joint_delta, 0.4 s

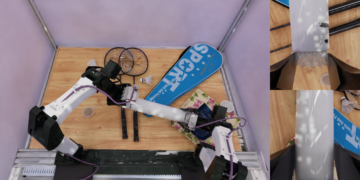R joints -20 51 19 -40 -71 -102, 196 -222 103, 44 84 -32, 83 -25 50, 64. L joints -35 87 78 -62 26 67, 245 81 183, -1 -54 -84, -96 24 -15, 52. Camera -162 14 982, 50 0 -86, 1 -100 1

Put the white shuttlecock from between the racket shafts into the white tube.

R500500500500500500479 L496510495519474481522
